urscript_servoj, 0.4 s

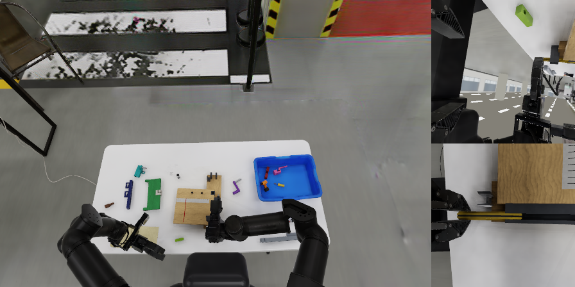R joints -70 -27 106 -112 -148 -6 -75, 268 -2 39, -3 -3 -100, -3 -100 3, 15. L joints 91 132 21 -82 108 23 -81, 179 208 116, -39 -91 -13, 9 -18 98, 104. Camera 55 -30 1339, 49 2 -87, 1 -100 -2
servoj([-1.2246, -0.4722, 1.8417, -1.9519, -2.5911, -0.1028, -1.3152]) # right
rq_move(217) # right
servoj([1.5901, 2.3005, 0.3728, -1.4348, 1.8763, 0.3930, -1.4141]) # left
rq_move(0) # left

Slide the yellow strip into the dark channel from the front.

servoj([-1.2627, -0.4638, 1.8631, -1.9300, -2.6078, -0.0999, -1.2900]) # right
rq_move(255) # right
